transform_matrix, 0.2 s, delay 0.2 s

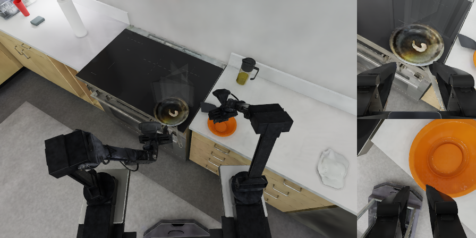R 364 -229 313, 13 17 -98, 22 -97 -14, 23. L 278 67 425, 87 -11 -49, -5 -99 13, 56. Camera -134 -35 1269, 47 1 -88, 0 -100 -2
right matrix: 0.966 0.223 0.132 0.364 0.199 -0.965 0.170 -0.229 0.165 -0.138 -0.977 0.313; gripper: 0.023
left matrix: 0.495 -0.047 0.867 0.278 0.091 -0.990 -0.106 0.067 0.864 0.131 -0.486 0.425; gripper: 0.056

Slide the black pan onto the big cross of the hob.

right matrix: 0.936 -0.209 0.283 0.292 -0.226 -0.974 0.029 -0.361 0.269 -0.091 -0.959 0.320
left matrix: 0.508 0.167 0.845 0.268 0.097 -0.986 0.137 -0.009 0.856 0.012 -0.517 0.359; gripper: 0.054
